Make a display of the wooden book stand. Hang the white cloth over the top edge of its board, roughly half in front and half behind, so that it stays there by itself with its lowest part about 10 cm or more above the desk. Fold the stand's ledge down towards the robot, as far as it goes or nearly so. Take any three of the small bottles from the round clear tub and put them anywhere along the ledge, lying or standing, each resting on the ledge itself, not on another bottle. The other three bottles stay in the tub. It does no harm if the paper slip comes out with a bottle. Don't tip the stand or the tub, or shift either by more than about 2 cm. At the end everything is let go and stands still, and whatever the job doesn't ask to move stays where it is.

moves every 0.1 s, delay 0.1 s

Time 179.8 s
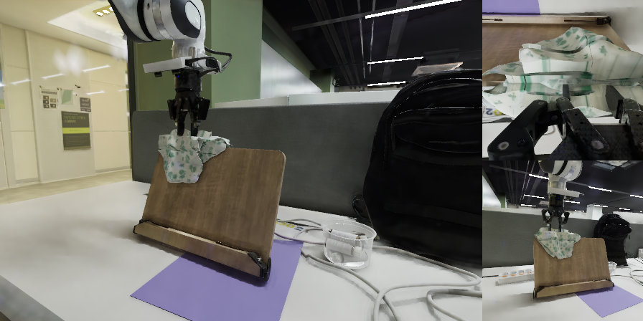C507 R465503420498600499415499553047e434403309

R507502508
R506501505
R505501503
R505501502
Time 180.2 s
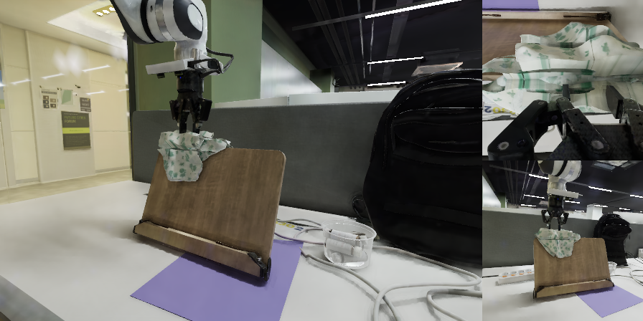C507 R466503422497600500415498553047e435404311

R505501501
R505501501
R505501501
R504501501
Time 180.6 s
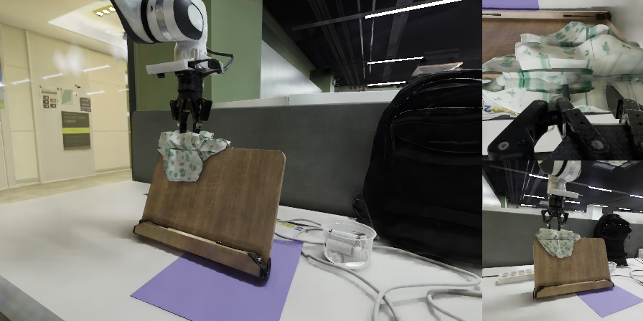C507 R466503422498600500415498552047e435404311

R504501501
R502501500
hold
hold
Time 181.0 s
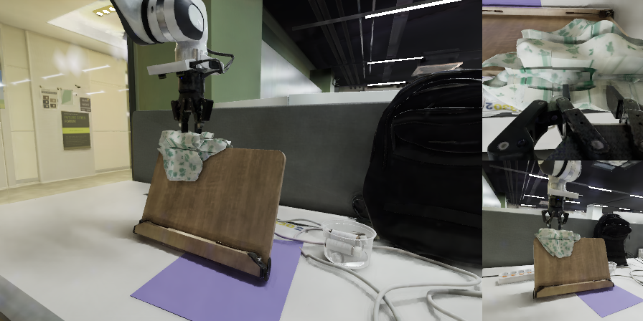C507 R468504422499600500415499552047e435404311

hold
hold
hold
hold
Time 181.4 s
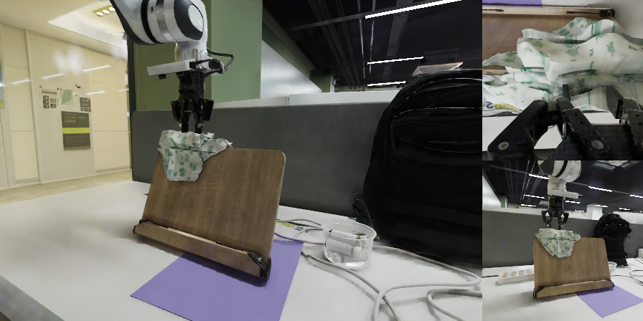C507 R468504423499600500414499552047e435404311

hold
hold
hold
hold
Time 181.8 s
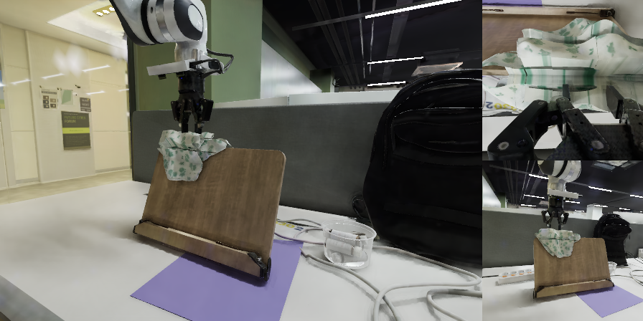C507 R467504422499600500414499552047e435404311

hold
hold
hold
hold
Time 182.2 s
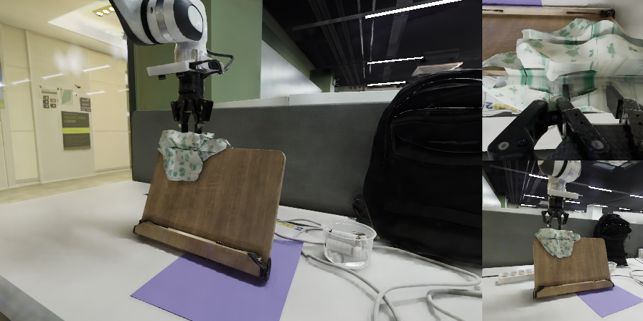C507 R467504422499600500414499552047e435404311

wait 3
R503500504
R505501509
R507504512
R509507515
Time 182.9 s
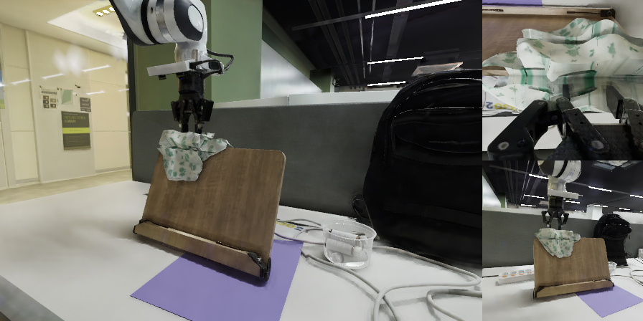C507 R468504423500600500414499552047e435405311

R508507515
R507511515
R506512514
R505513513
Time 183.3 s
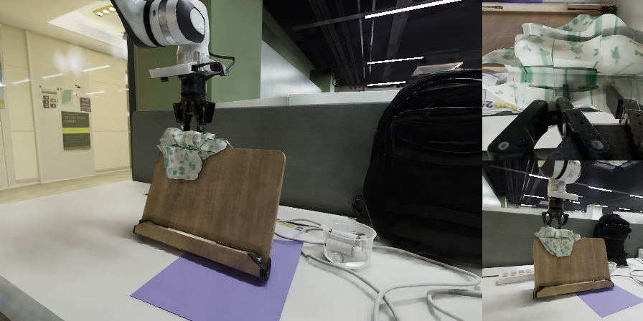C507 R469505424500600501415499552047e436405312

R505513512
R505512512
R505512512
R504510511
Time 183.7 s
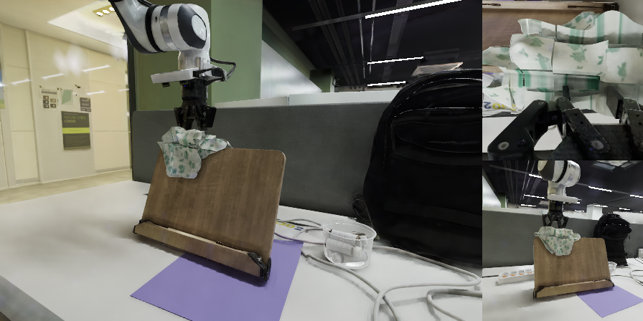C507 R469509425500600501415499552047e437407314

R503508511
R503505510
R503504510
R503503509
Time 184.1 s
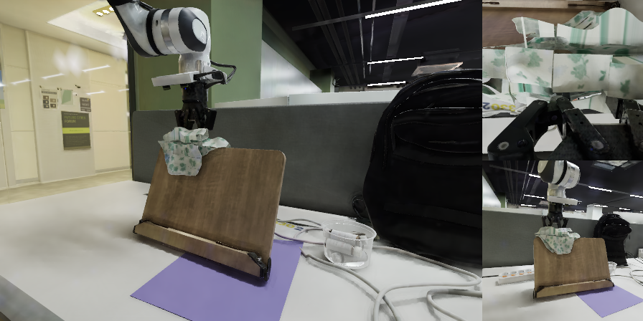C507 R470510425500600500415499552047e437407315

R503503509
R503503508
R502503506
R501501503
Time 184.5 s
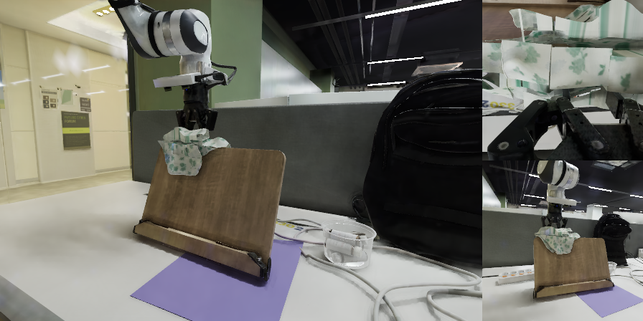C507 R470511427500600501415499552047e437408316

hold
R499498498
R499498496
R499498496
